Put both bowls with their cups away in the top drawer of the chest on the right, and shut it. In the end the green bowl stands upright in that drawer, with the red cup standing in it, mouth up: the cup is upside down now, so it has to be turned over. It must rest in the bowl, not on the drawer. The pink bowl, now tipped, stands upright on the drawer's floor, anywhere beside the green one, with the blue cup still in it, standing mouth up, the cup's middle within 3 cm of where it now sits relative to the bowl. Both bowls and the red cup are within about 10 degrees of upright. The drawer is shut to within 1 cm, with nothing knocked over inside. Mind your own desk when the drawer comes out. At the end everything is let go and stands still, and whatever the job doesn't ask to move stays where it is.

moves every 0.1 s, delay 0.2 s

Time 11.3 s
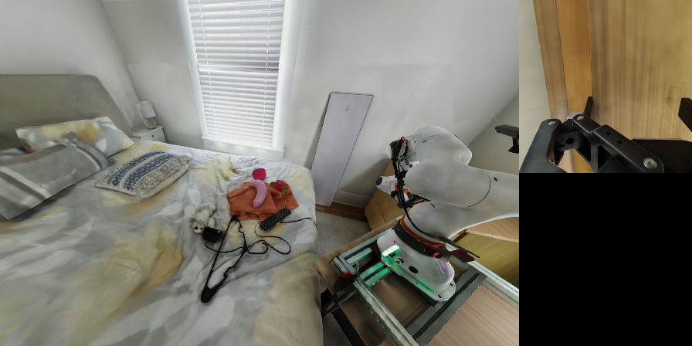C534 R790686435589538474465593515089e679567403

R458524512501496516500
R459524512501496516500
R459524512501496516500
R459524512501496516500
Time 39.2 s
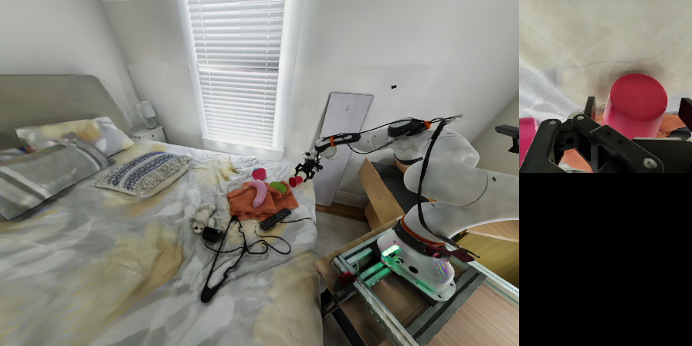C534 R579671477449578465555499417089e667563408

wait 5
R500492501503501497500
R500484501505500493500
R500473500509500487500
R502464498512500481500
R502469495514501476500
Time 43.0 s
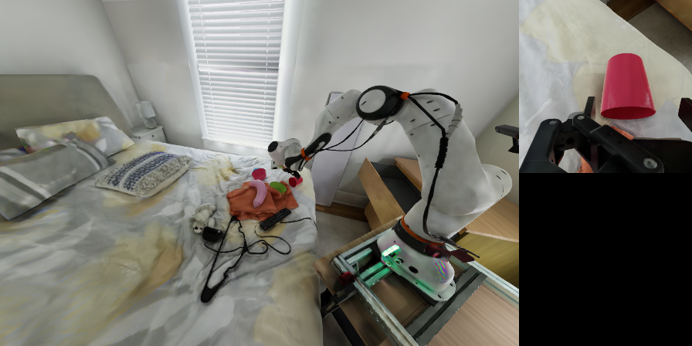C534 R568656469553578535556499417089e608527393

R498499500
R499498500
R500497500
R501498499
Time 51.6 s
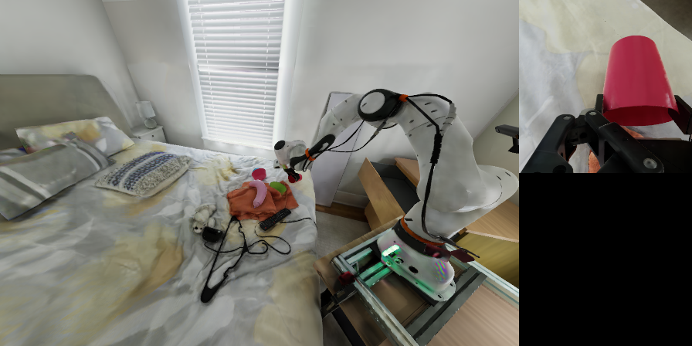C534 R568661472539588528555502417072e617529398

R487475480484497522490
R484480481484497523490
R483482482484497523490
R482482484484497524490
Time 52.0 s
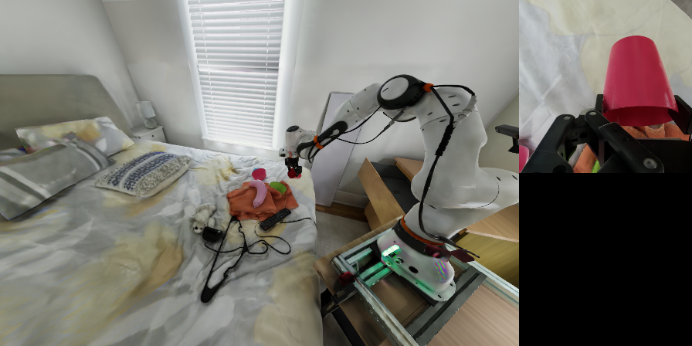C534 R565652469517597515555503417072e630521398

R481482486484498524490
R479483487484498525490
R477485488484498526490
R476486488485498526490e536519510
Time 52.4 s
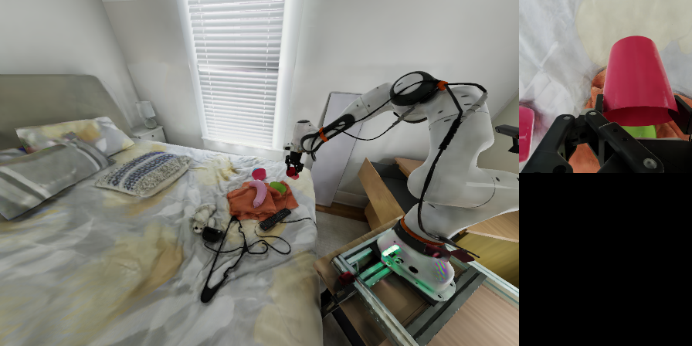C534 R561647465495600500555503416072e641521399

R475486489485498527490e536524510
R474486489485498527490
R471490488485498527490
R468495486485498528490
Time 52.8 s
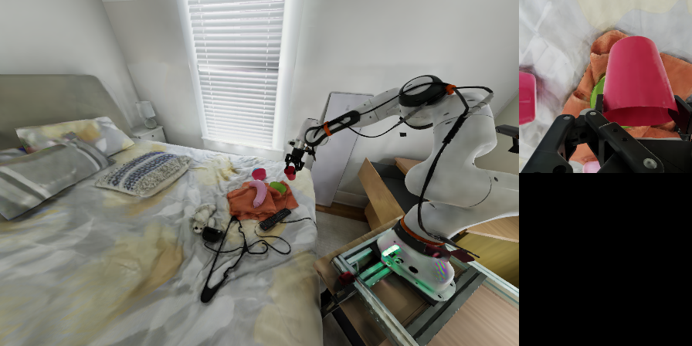C534 R555643461472595485554503416072e652525401

R468501486486498525490
R469505488488498522490
R472506492490498519490
R475504496492499516490
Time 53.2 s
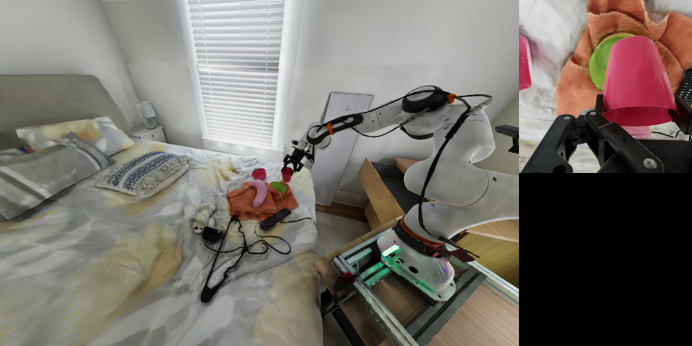C534 R549642455452584473554503416072e660534404

R480502500495499512490
R484500502496499510490
R486499503496499509490
R487499502496499509490
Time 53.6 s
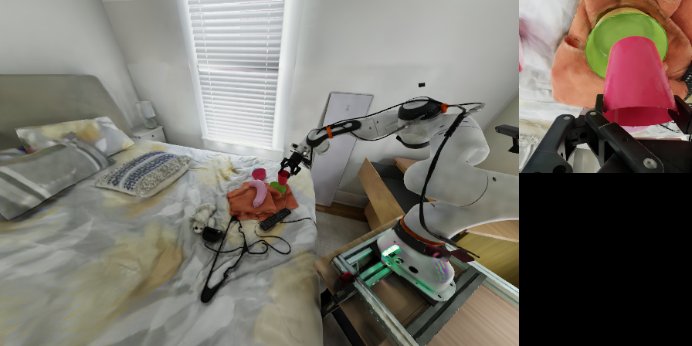C534 R543645452443575466554504416072e663544406

R488500502496499509490
R489501501496499509490
R491501501497499508490
R493500502498499507490
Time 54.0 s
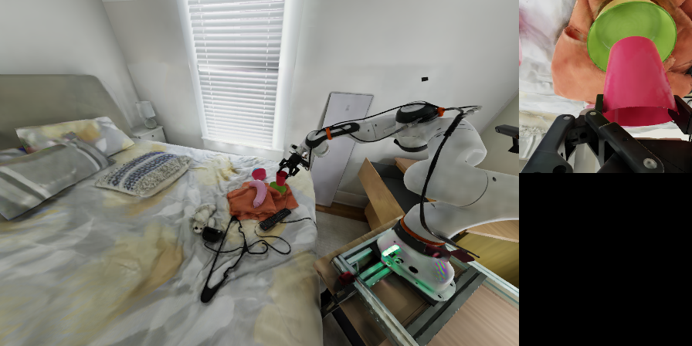C534 R540645451439571464554504416072e664548407

R495498504499499505490
R496497505499499504490
R497497505500499504490
R497497505500499503490
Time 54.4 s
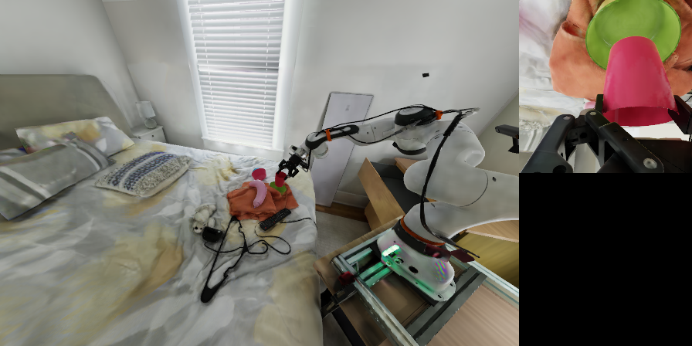C534 R539646450437568463554504416072e665551407

R498498504500499503490
R498500503
R499501501
hold
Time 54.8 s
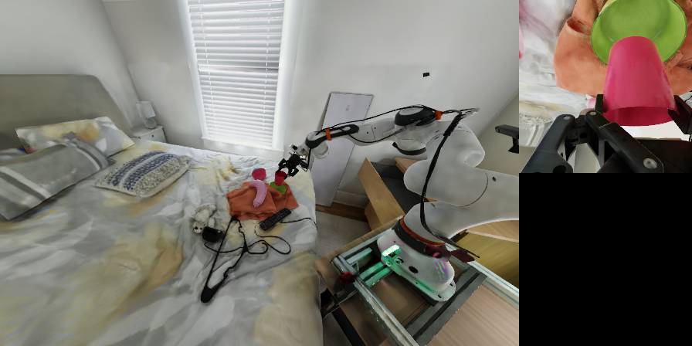C534 R538645452435566463553506416072e665551407

hold
hold
hold
hold
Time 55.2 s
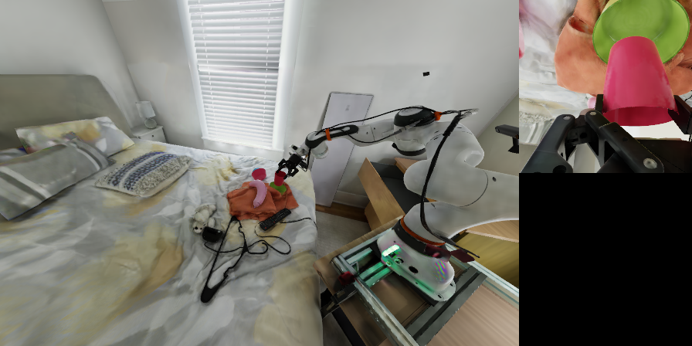C534 R538645452434565463554506416072e665552407

hold
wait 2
R500510499497500502490
R498520499495499505490
R497529500494500508490
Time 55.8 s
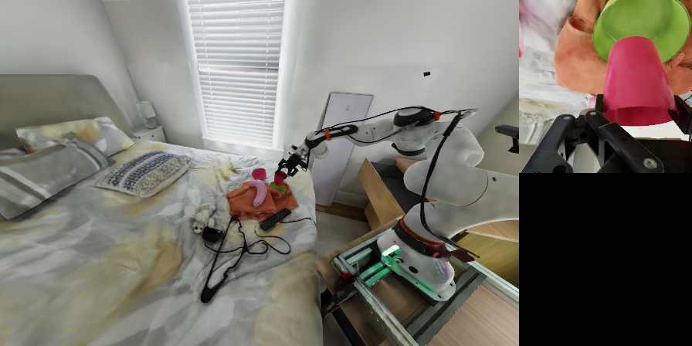C534 R538645452434565462554506416072e664553408

R495533501495500509490
R494531501495500508490
R493524501496500507490
R493518502498500504490
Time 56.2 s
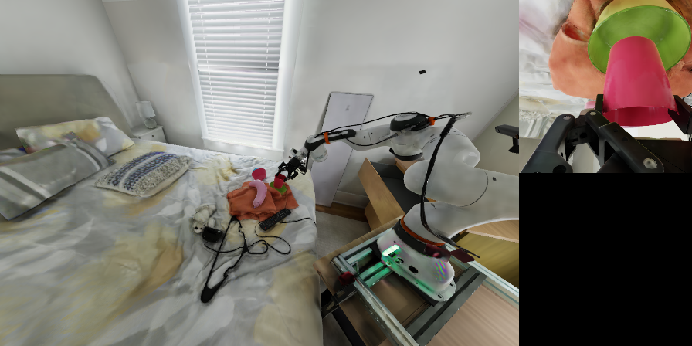C534 R538651451431560459555505416072e664559408

R494514502e489506503
R495512501e488500503
R496512501
R498511501
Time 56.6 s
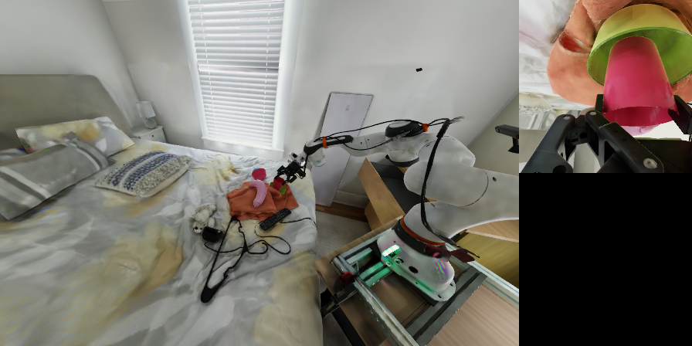C534 R536657451428555457554505416072e663566409

R499511501
R500511501
R500510501e492495502
R500508501e493495501
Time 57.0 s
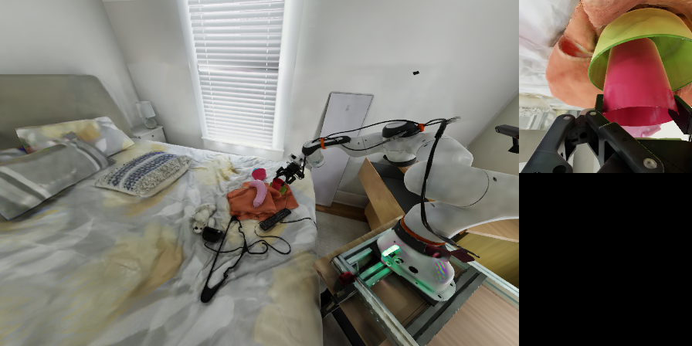C534 R535659451428555457555505416072e661567409

R501506502
R502505502
R502505502
R503505501
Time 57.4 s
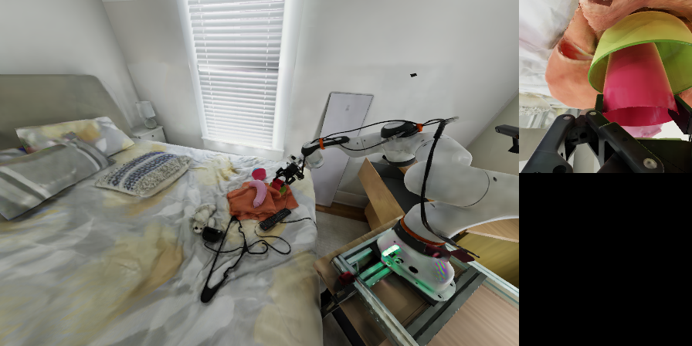C534 R535660451428553456554505416072e660567409

R503505501
R503505501
R502505501
R502504500
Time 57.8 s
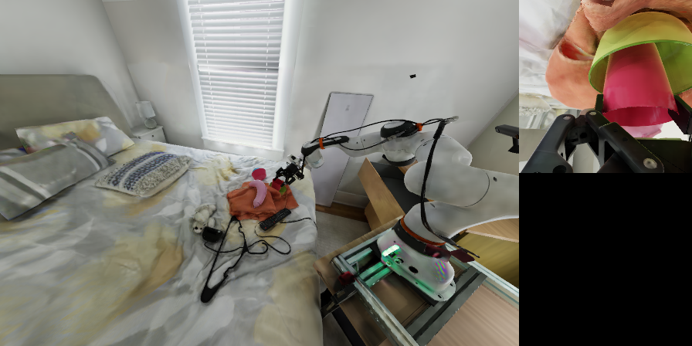C534 R535660451428554456555505416072e659566410

R502504500
R502504499
R502504499500501500517
R501504499500501500517
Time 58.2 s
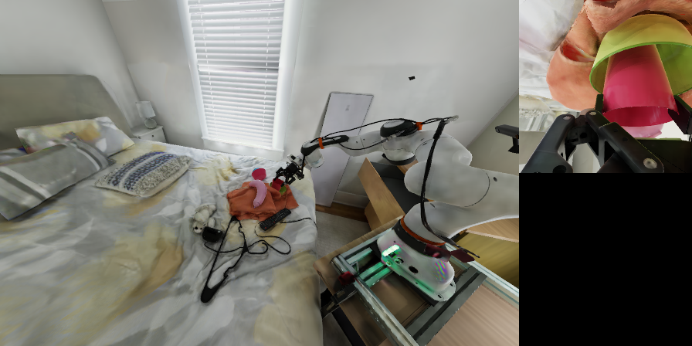C534 R535660451429555457555505416072e659565410

R501503499500501500517
R500501497500500501511
R498495496
R497493497
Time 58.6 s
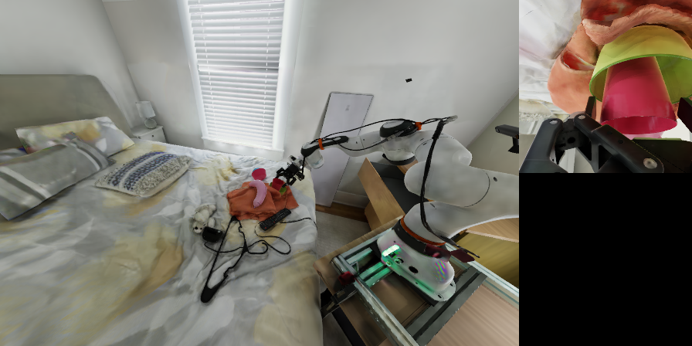C534 R536663452429557458554505416088e659565410

R497493498
R498494499
R499495499
R500497499
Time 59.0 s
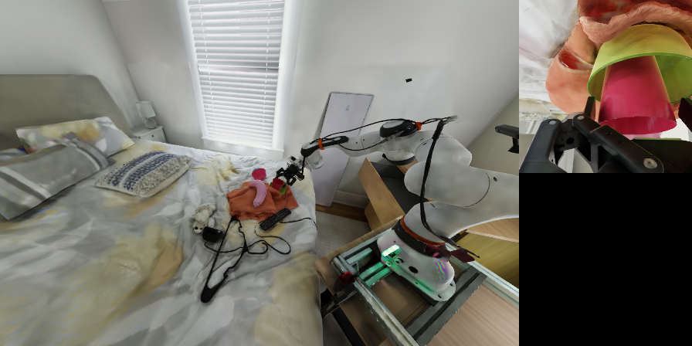C534 R535662451429556458554506416089e659565410

R501498500
hold
R505487502
R510475504
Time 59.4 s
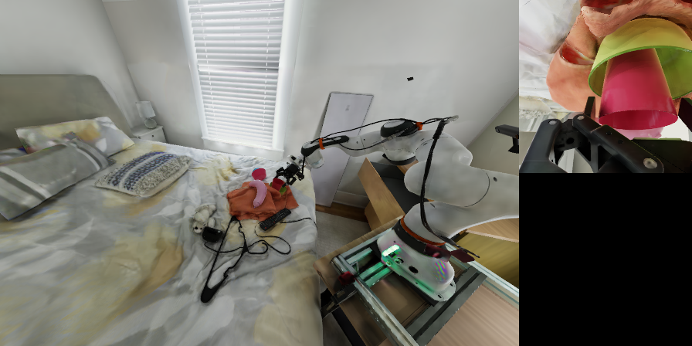C534 R535661451428556458554506416089e660565409

R517467501504500496500
R526464496509500491500
R529476487516501486500
R528488481520502482500
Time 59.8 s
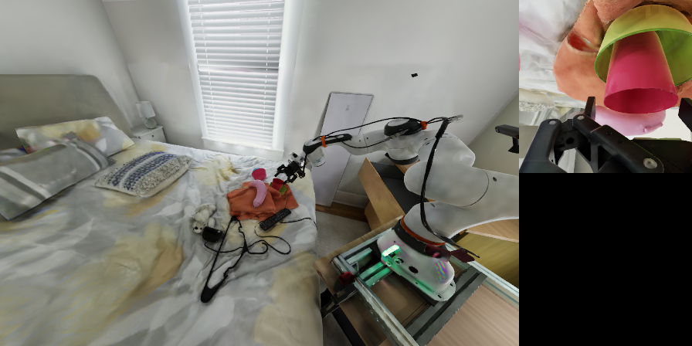C534 R537655453427555460553509416089e663562409

R527499474522503479500
R528505472523503478500
R529507474524503477500
R530505479523504478500
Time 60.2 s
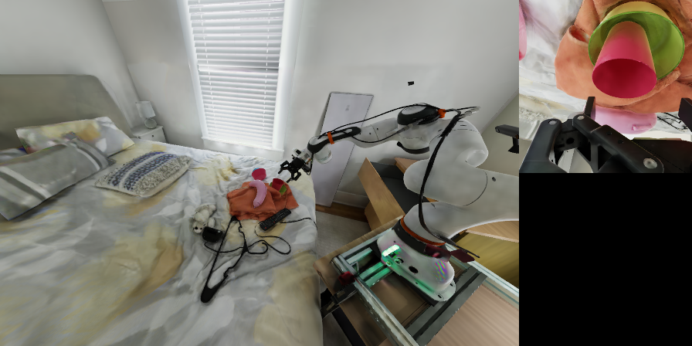C534 R542650449432568472553519417089e666547406

R525502487518504482500
R522498492517504484500
R519496496516503486500
R516496498515503487500
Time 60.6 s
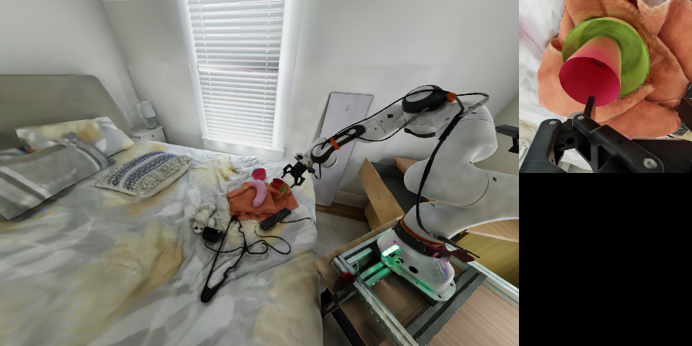C534 R547653441443582488555526421089e660530402

R513495498513503489500
R509493501510503491500
R508492501509503492500
R508493501510503493500
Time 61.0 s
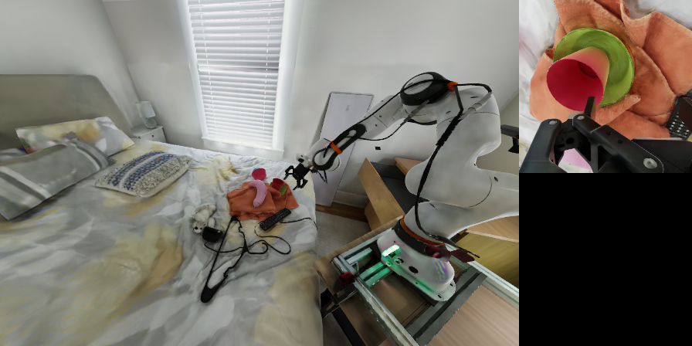C534 R551654438452587498557530424089e650520398

R508494500511503493500
R505493500509503494500
R502491501506503496500
R499489504504503497500
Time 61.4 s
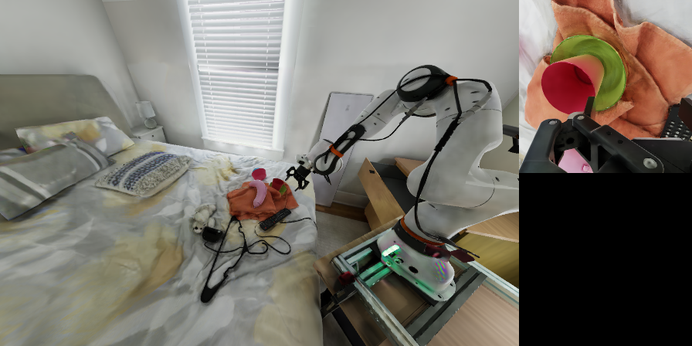C534 R554655437457590506558533425089e642514394

R500490506503503498500
R500492506502502499500
R498493505
R497494504
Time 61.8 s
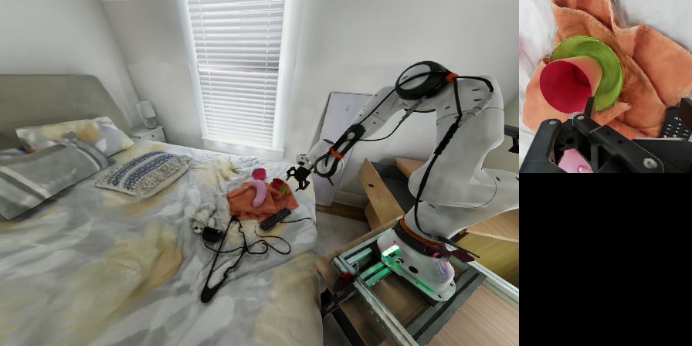C534 R554654437459591509559533426089e638511392

R497496502
R498498501
hold
hold
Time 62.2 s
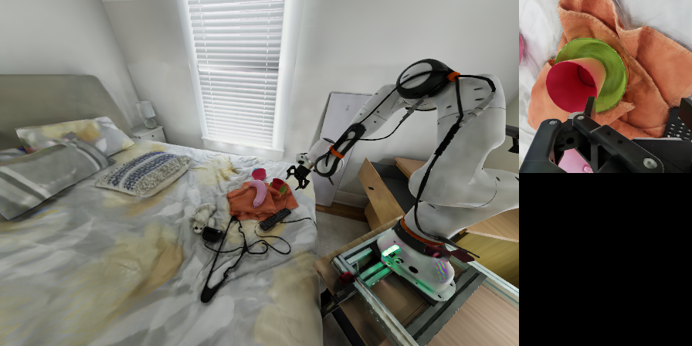C534 R554652438460591510558534426089e637510391

hold
hold
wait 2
R496508501500500500460
R493515502500500500460
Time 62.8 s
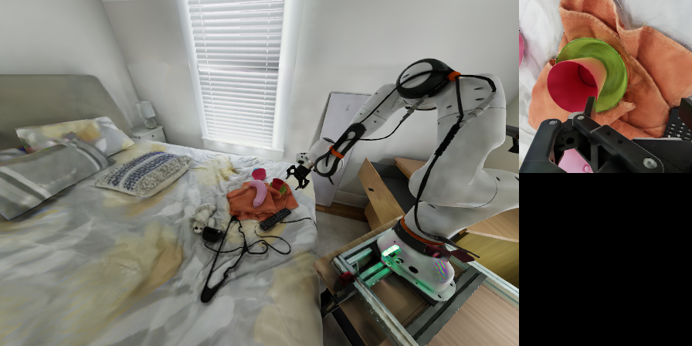C534 R554652438460591511558534426089e636510390

R490521503499500500460
R485525504499500501460
R483528506499501501460
R483530507499501501464
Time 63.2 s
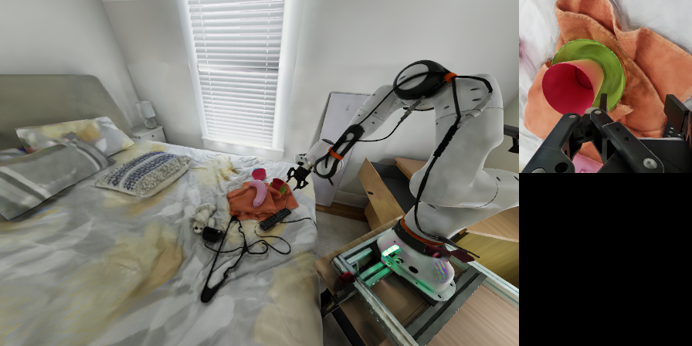C534 R554655437461591511558533426059e634511391

R486524506499501501474
R486522507499501501484
R487520507499501501494
R488519507
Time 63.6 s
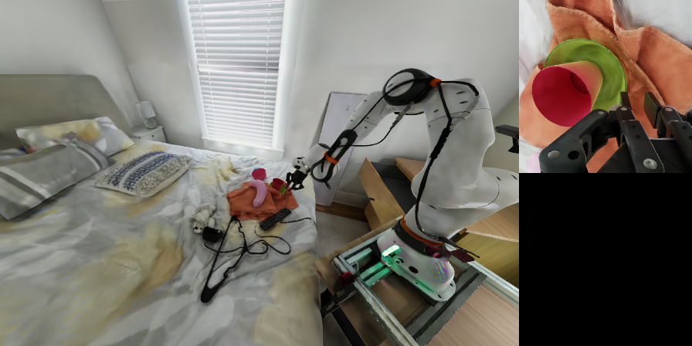C534 R551661437461592510559533426021e630516394

R490516506
R490516505
R491515505
R491515505
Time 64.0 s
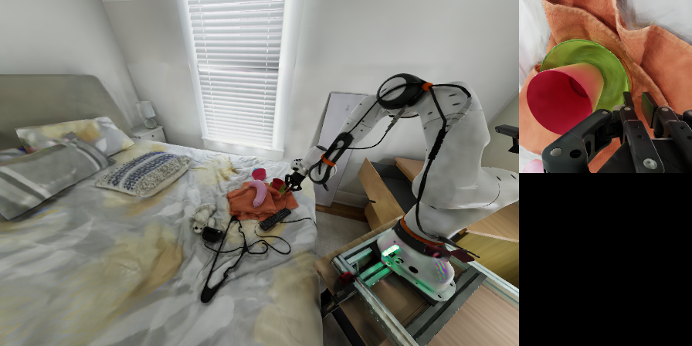C534 R549664438461592510559533426018e628519396

R491516505
R491516505
R492514505
R493511504
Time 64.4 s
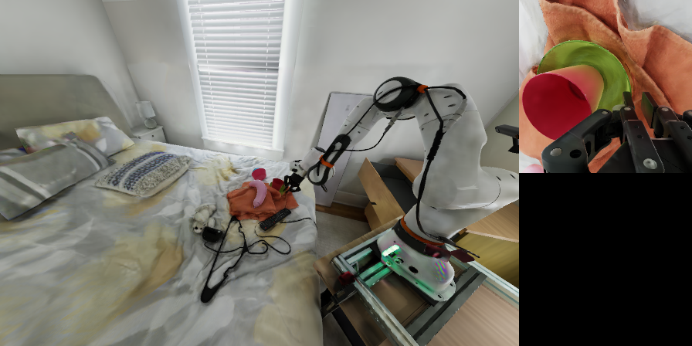C534 R548667439461592510559533426018e627521397

R494509504
R495507504
R495507504
R495507503
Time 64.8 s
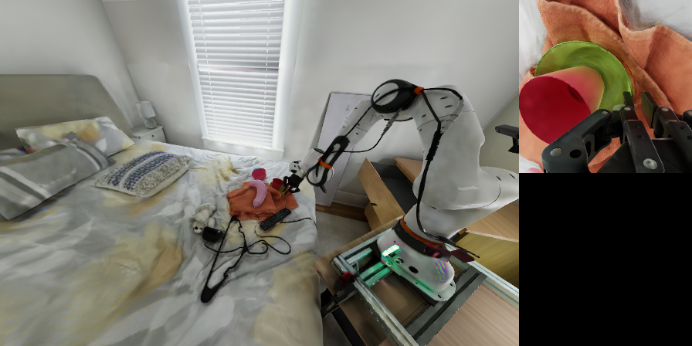C534 R548668439461591510559533426018e626523398

R496506502
R497505502
R498503501
hold
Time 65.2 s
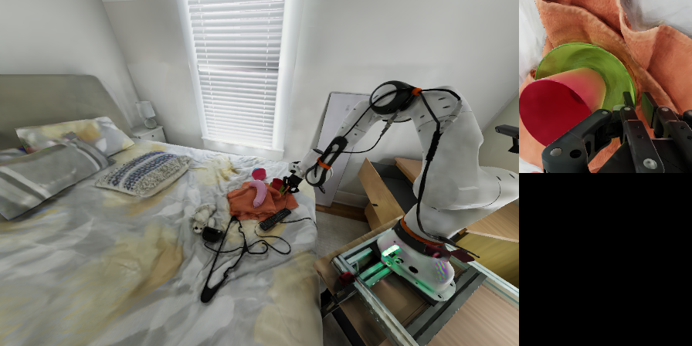C534 R547669439461591510557533425018e625524398

hold
hold
R501499500
hold
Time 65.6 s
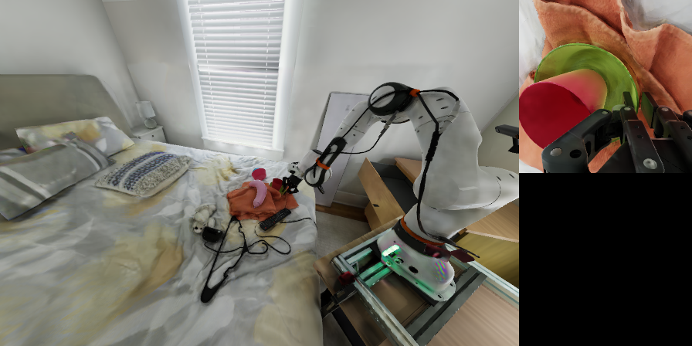C534 R546670440460591510557533424018e625525399

hold
hold
hold
hold
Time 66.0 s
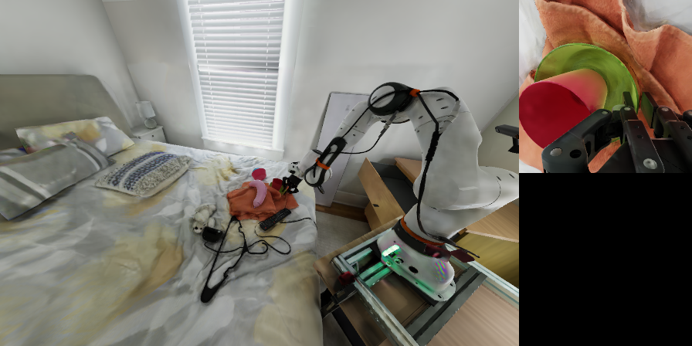C534 R546670440460591510558533425018e625525399

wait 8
R501499500500500500482
R501499500500500500482
R501499500500500500485
hold
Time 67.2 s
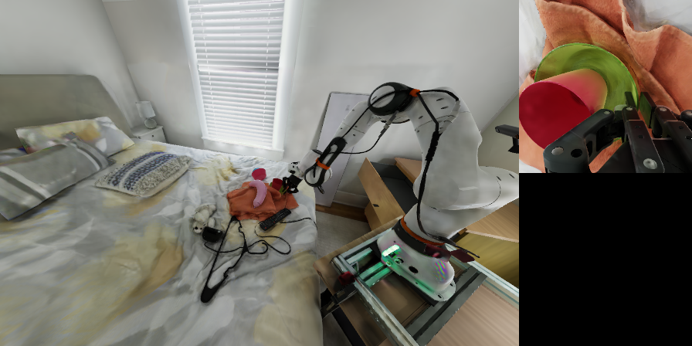C534 R546670440460591510558533425009e625525399

hold
hold
hold
hold
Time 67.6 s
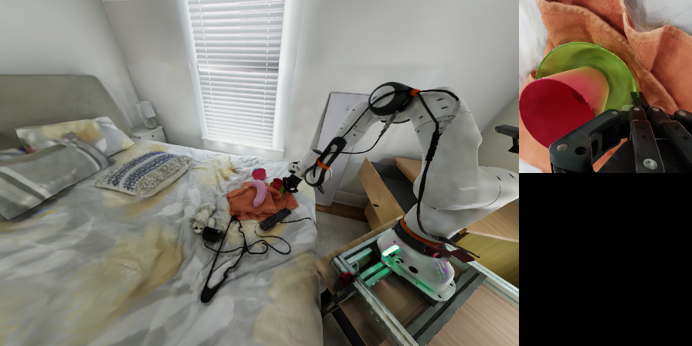C534 R546670440460591510557533425003e625524398

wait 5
R503488499
R506478501
R511459503501499496497
R515445506503499492497
R519438506505499486497
R520434505507499481497
R517441502507501481497
